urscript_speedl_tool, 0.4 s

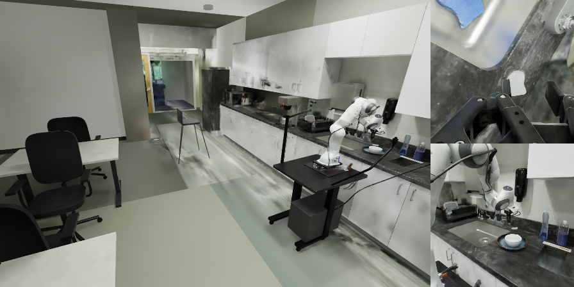R 1840 776 2313, 34 82 46, 43 -57 70, 46. Camera 895, 0 35 94, 100 0 0

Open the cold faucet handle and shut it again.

speedl(in_tool([0.038, 0.090, 0.064, 0.11, -0.16, 0.13]), a=5)
rq_move(123)
